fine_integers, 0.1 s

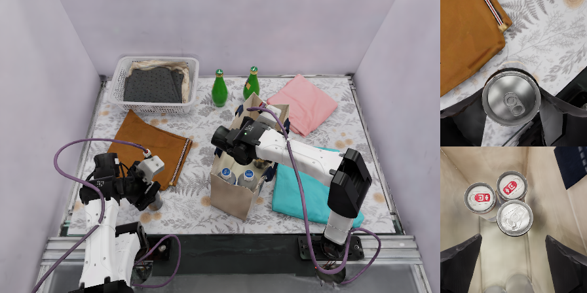R 290 -91 190, 71 -44 -55, -52 -85 1, 74. L 154 273 121, 44 -43 -79, -73 -69 -3, 57. Camera -193 39 971, 52 0 -86, 0 -100 -1
29035,-9100,19045,24602,-6782,13209,7408,15406,27294,12124,25339,-11080,8948,5704

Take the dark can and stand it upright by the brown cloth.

29133,-8890,19040,24641,-6831,13224,7454,15222,26820,12193,25030,-10881,8798,1607
